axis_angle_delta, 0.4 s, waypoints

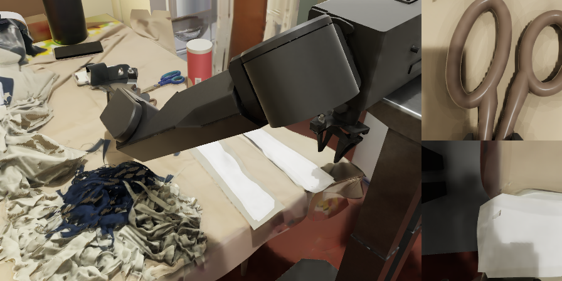R 95 -86 110, 2 25 -97, 100 -6 0, 44. L 637 112 13, 47 -41 -78, -66 -75 0, 20. Camera -284 582 735, 60 -49 -63, -64 -77 0

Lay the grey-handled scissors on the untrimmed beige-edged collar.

right rotation: 0.48 -0.25 0.84 0.2; gripper: 4.5
left position: -0.1 0.8 -0.2; rotation: -0.15 -0.05 0.99 0.8; gripper: 0.0
